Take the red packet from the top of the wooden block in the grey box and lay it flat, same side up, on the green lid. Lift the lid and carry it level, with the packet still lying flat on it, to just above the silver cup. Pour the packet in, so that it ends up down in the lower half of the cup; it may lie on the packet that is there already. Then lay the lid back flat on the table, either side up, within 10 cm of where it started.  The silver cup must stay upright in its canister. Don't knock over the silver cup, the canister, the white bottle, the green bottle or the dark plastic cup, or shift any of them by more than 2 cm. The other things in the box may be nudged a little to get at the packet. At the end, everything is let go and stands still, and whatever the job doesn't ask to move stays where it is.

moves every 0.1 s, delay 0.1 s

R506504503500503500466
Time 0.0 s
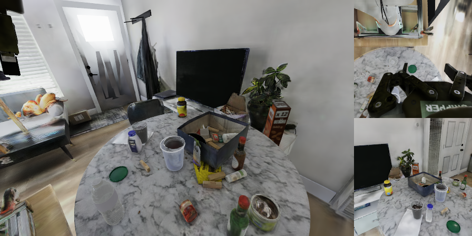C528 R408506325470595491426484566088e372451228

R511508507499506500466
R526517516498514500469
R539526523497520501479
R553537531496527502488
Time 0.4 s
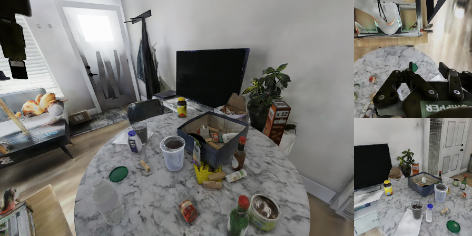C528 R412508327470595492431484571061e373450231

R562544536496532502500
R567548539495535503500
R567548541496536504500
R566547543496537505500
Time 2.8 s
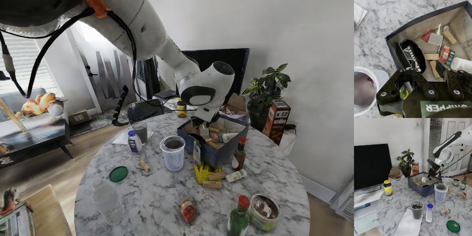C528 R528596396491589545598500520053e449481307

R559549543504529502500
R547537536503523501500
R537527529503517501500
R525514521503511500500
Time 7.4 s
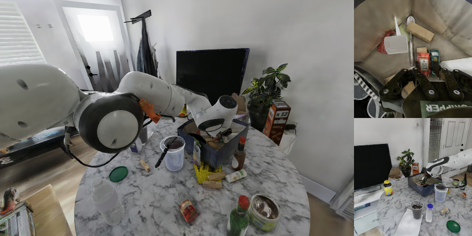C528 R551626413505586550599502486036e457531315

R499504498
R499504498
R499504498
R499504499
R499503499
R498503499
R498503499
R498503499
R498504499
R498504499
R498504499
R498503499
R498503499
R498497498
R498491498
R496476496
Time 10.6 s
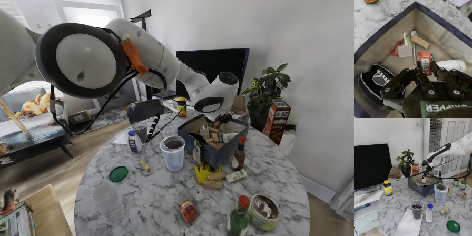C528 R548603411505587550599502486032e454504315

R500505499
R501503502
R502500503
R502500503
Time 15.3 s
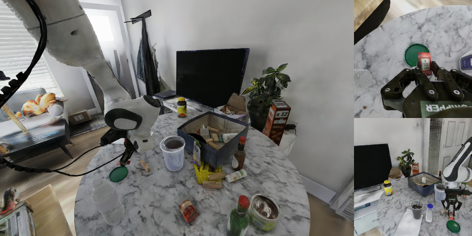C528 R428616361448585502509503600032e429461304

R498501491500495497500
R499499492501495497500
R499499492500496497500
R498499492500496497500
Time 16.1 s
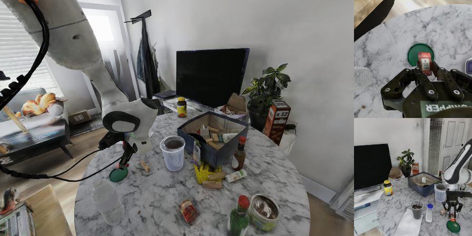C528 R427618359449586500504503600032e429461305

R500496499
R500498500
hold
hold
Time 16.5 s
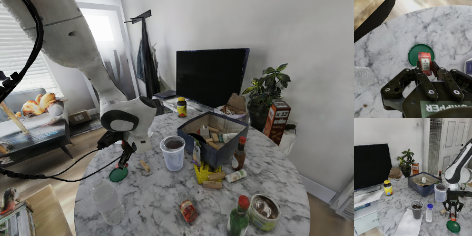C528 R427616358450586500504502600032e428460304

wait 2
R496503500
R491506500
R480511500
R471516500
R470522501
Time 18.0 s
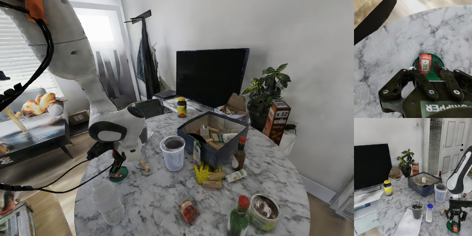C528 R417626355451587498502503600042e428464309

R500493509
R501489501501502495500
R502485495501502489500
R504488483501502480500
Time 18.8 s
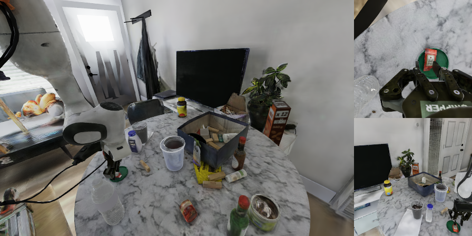C528 R419624350476597500502500600034e418458307

R505495492500502495486
R505497497499503498500
R505498500
R503498500
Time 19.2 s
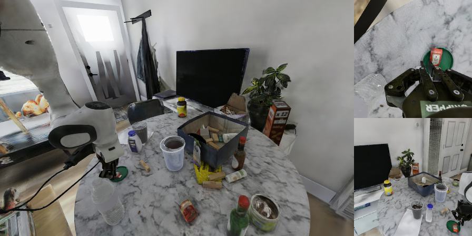C528 R419623347482598501502500600015e415456306

hold
hold
hold
hold
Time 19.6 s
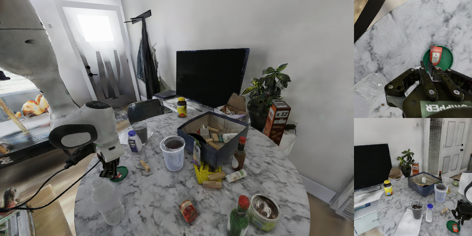C528 R420622348483599501504500600015e414456305

hold
hold
hold
hold
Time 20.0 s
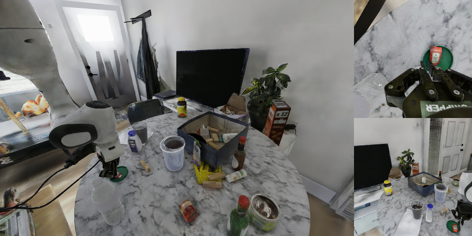C528 R420622347483599500504500600015e414456305

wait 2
R499504501
R499508500
R499515500
R498522500
R499526501
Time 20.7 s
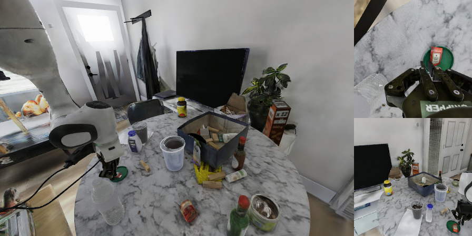C528 R419623347483598500504501600015e414456306

R501527503
R502524505
R503520507
R503516507
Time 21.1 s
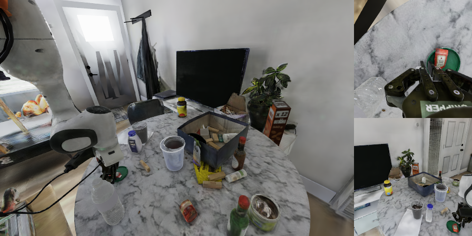C528 R419627346483598498504502600015e416459309

R503513507
R503511507
R502510507
R502510506
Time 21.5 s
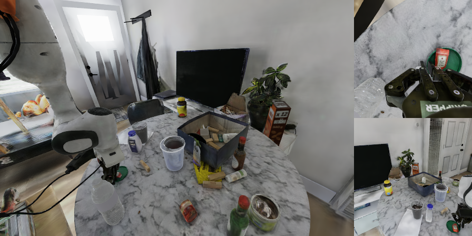C528 R419628346483598499504502600015e417460310

R502510505
R501509503
R501509501
R500509500
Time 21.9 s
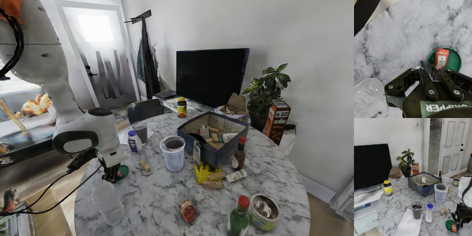C528 R419628347483599501504500600015e418461310

R500509499
R500509499
R500509499
R500509499
R500509499
R500509499
R500509499
R500510499
R500510499
R500512499
R500513499
R500513499
R500513498
R500513498
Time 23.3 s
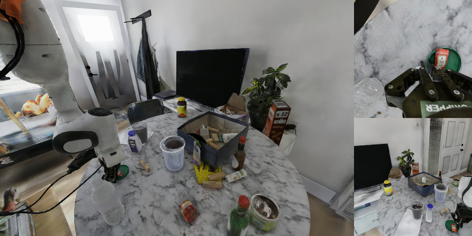C528 R419628348483599501504499600015e419461310

R500513498
R500513498499500501484
R500513498499500501484
R500513497499500501488
R500513493
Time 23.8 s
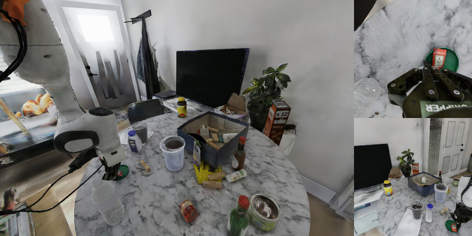C528 R419628349483598502504498600002e419461310

R499513492
R499512492
R499512492
R499512492
R499512492
R499512492
R499512492
R499512492
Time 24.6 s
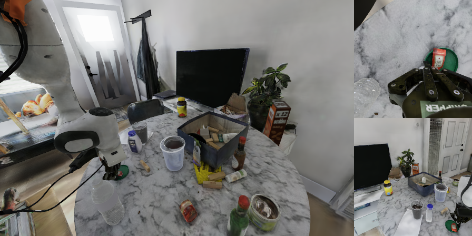C528 R419628349483598502504498600000e420461310

R499511491e504507507
R499508491
R499506491
R499498491
R499490491
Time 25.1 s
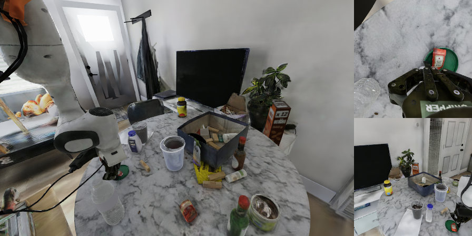C528 R419628349483598503504498600000e419461310

R499477491
R499464491
R498459493
R496457493
R494466491
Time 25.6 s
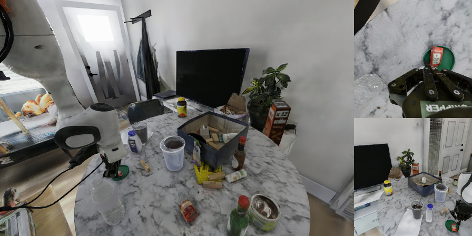C528 R421623350482598502504499600000e416458307

R494476489
R494484488
R495489489
R495490490
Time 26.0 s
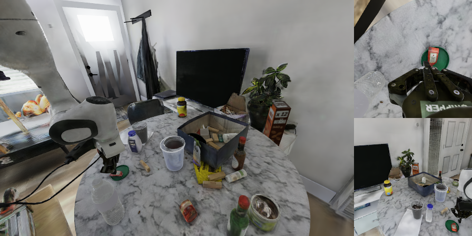C528 R420619349482598502504499600000e413454302

R496491493
R497492497
R499494499
R500498500
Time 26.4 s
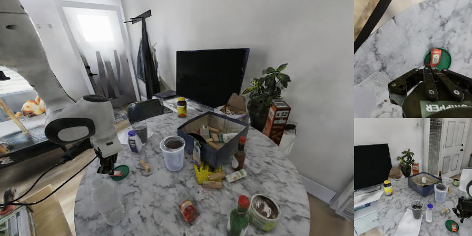C528 R419616347482598501504500600000e411452300

hold
R501502500
R501502501
R501502501
R501502501
R501502501
R500502501
R501502501
R500502501
R501504506500500500520
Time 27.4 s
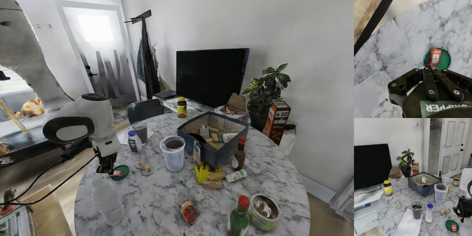C528 R419616347482598501504500600000e410451299

R502505510500500500520
R503508521500502500517
R504511530500503500508
R505514541500504500500
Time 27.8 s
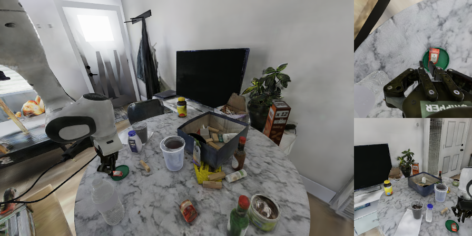C528 R420616349483598501504500600020e411452301

R505518549499505500500
R504519549499505500500
R504519547499505501500
R503517537499504501500
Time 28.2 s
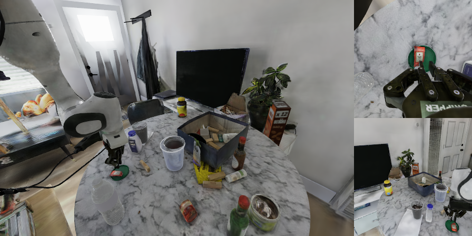C528 R421619362483599502508500600020e412456307

R503515528499504501500
R502511518
R501508510
R499505506
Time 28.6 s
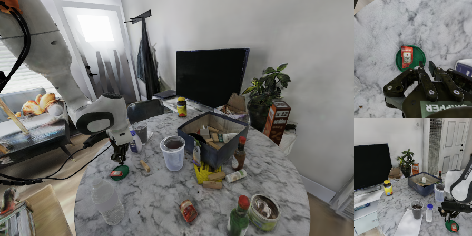C528 R422622369482598502511500599020e413460312

R499503504
R498503504
R498503503
R498503503
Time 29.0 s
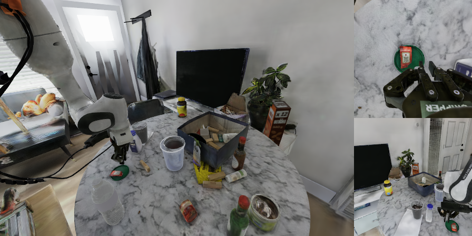C528 R422622370482598502512500599020e413461313

R499502502
hold
hold
hold
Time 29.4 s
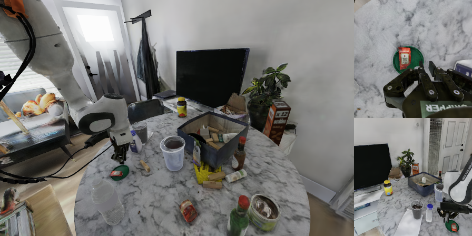C528 R422623370482598502512501599020e413462313

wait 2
R500503499
R499507499
R499513499
R499519500
R500520501
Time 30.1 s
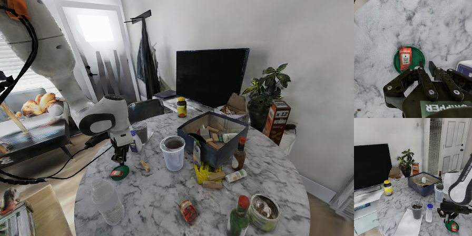C528 R422625369482598501512502599020e413463314

R500520503
R500516504
R501511504
R501506504503500500500
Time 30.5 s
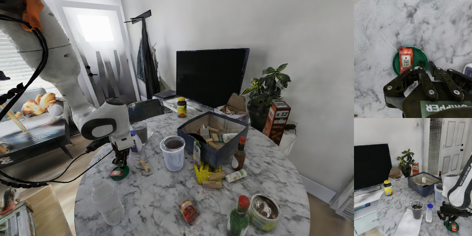C528 R421629369482598499512503599020e414466317

R501506503503500500500
R501506503
R501506502
R501506502
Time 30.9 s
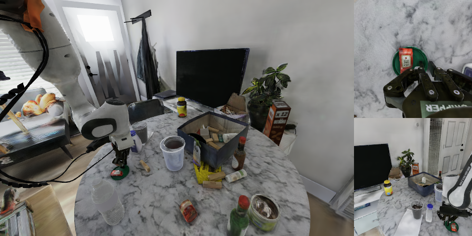C528 R421629370482598500512502599020e414466318

R501506501
R501506499
R501506499
R501506499
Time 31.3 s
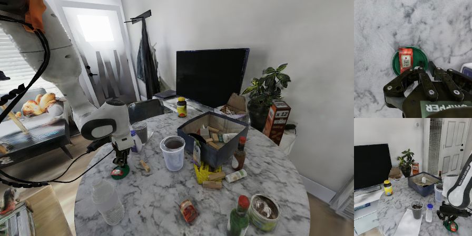C528 R422629370482598502512501599020e415466317

R501506499
R501506499
R501506499
R501506499
R501506499500500499479
R501506499500500499479
R501506499500500499483
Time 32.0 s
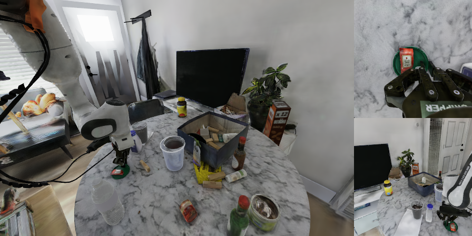C528 R422629371482598502512500599012e415466317

R500507496500500500492
R500506495
R500506495
R500506495
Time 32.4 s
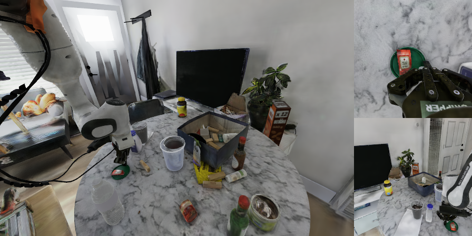C528 R422629371482598502512500599002e415466317

R500506495
R500506495
R500506495
R500506495
R500506495
R500506495
R500505495
R500505495
R500498495
R500492495
R500479495
R500466495
R499460495
R498456494
R496463492
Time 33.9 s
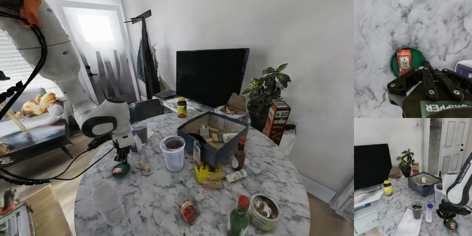C528 R423626372482598503512499599002e414464316

R495472490
R495480489
R496484489
R497486493
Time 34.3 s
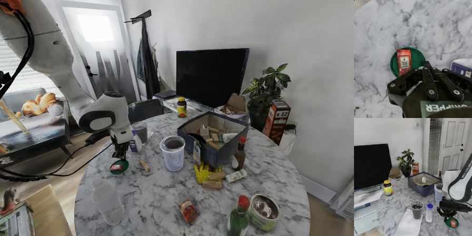C528 R422621371482598503512500599002e412461312

R499488497
R500491500
R501495501
hold
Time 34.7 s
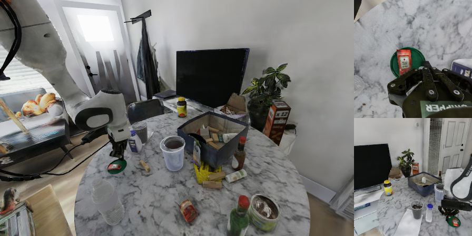C528 R422617370482598502512500599002e411458309

R501502502
R500503502
R500503502
R500503502
R500503502
R500503502
R500503502
R500503502
R500503502
R501502502
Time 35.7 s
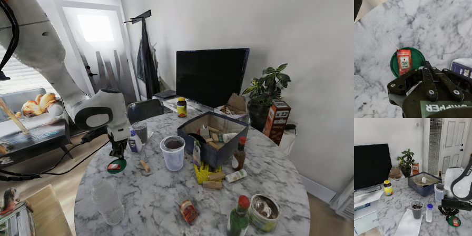C528 R422617369482598502512500599002e411458309

R501501503
R501501503
R501500502
hold
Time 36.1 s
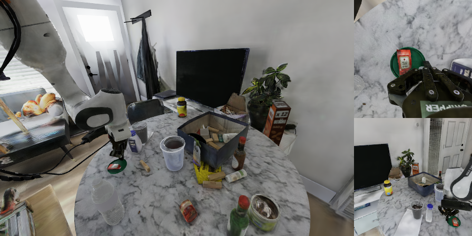C528 R422617370482598502512500599002e411458309

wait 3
R506496500500501499497
R511492500500503499497
R524482499500507500497
R534473498500510500497
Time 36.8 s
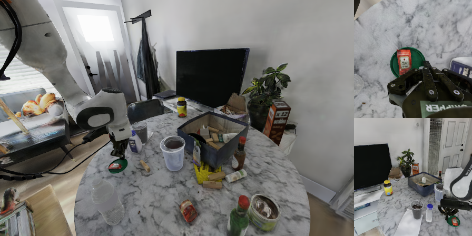C528 R424617370483598502514500599002e411458309

R549458496500515501497
R558447495500518501497
R566438494500521501497
R569434493500522502497
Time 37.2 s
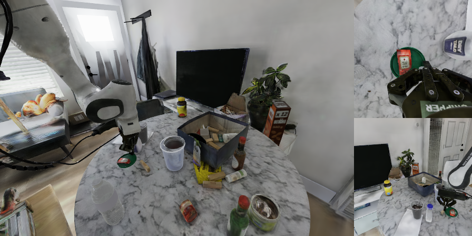C528 R439608371485599505528500596002e413455304

R570437493500523502497
R570441493500524502497
R573454493500525502497
R574465494500525502497
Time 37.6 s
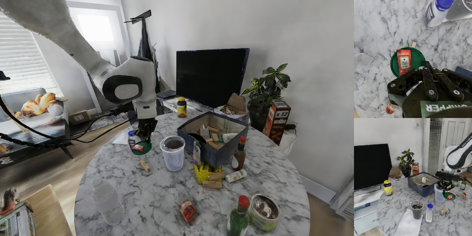C528 R462591370486599509550499586002e415450295

R577481495500525502497
R578493497499525502497
R571505499499523502497
R563512503499521502497
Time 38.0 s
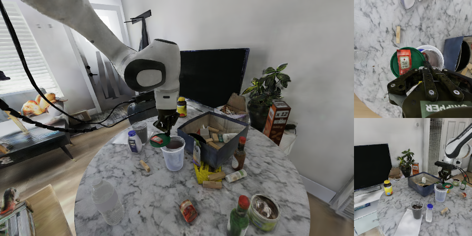C528 R486583367490599513570498571002e420451294

R546513506500516503497
R533511507500512503497
R518506507501508503497
R508502507501505503497
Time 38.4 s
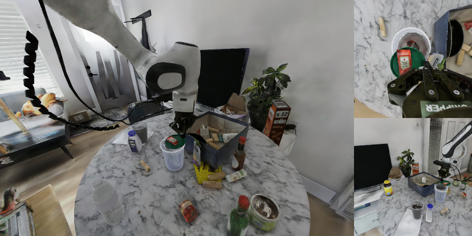C528 R501586367492599513581499559002e426456299

R502500505502503503497
R500498504502502503497
R499498503502502503497
R499499502502501503497
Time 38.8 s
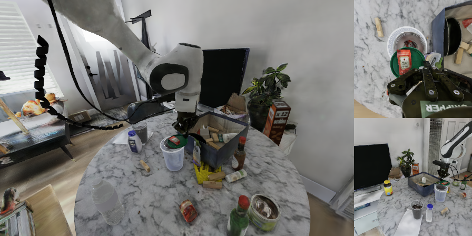C528 R503587368492599513582499558002e427458301

hold
hold
hold
hold
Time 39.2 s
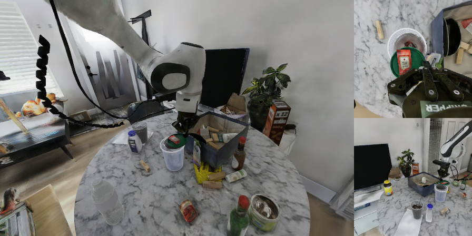C528 R503587368490598514583500556002e427458301

hold
hold
hold
hold
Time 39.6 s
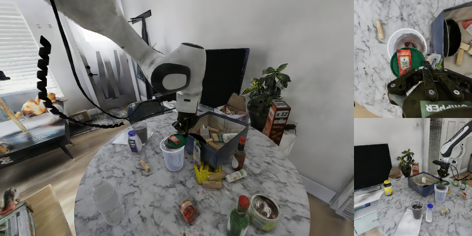C528 R503587368490598514582500557002e428458301

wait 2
R501499499497501498497
R502498498494501495497
R505497496486501490497
R507495494479501485497
R508494494471501480497
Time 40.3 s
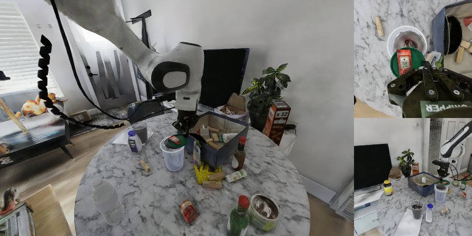C528 R504586367494599508582501557002e426458302

R508493495467501477497
R509493497464501474497
R510493500464501472497
R510493503463501471497
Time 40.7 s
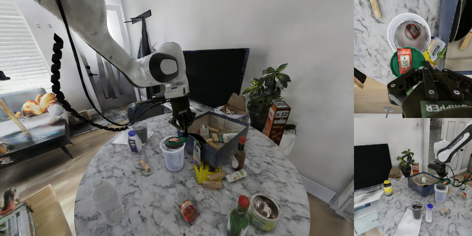C528 R504584365513596476582503558002e420461309

R510492506463500470497
R510491509466500471497
R510491512469499472497
R511491512476499477497
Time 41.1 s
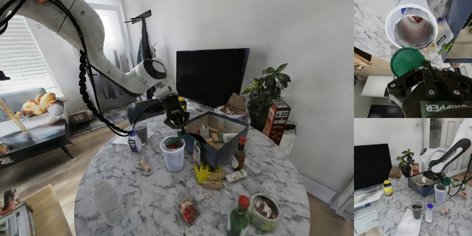C528 R502584365533576444583505556002e412472323

R512490511482498481497
R513489509489498486497
R513487507494498490497
R511487505497499492497
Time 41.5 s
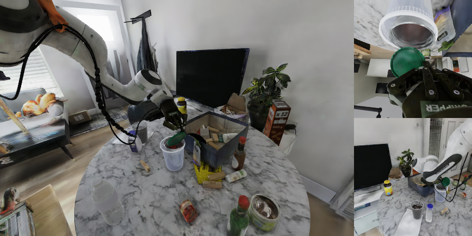C528 R503585366543560432583504556002e408483331

R508486504499499493497
R506488504499498494497
R504489504499498495497
R502492503499498496497
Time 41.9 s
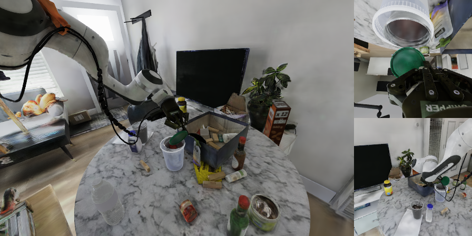C528 R505583367545558431583502556002e408484332

R500495502500499497497
R500498501
hold
R501501498
